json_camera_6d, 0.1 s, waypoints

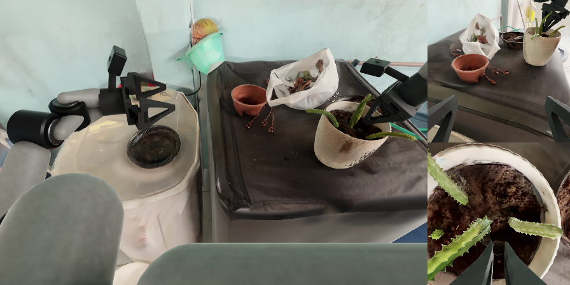R 382 -57 516, -25 45 86, 75 -48 46, 11. L -112 -105 490, 92 -16 35, 36 66 -65, 89. Base. Camera 472, -1 -70 -72
{"right": {"position": [0.382, -0.057, 0.516], "rotation": [-0.620, -0.755, 0.215, 0.745, -0.480, 0.463], "gripper": 0.011}, "left": {"position": [-0.112, -0.105, 0.490], "rotation": [0.128, -0.730, -0.671, 0.363, 0.664, -0.653], "gripper": 0.089}, "base": [0.000, 0.000, 0.000]}

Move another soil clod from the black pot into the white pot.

{"right": {"position": [0.379, -0.053, 0.519], "rotation": [-0.620, -0.755, 0.215, 0.745, -0.480, 0.463], "gripper": 0.004}, "left": {"position": [-0.113, -0.106, 0.490], "rotation": [0.126, -0.731, -0.670, 0.362, 0.663, -0.655], "gripper": 0.089}, "base": [0.000, 0.000, 0.000]}
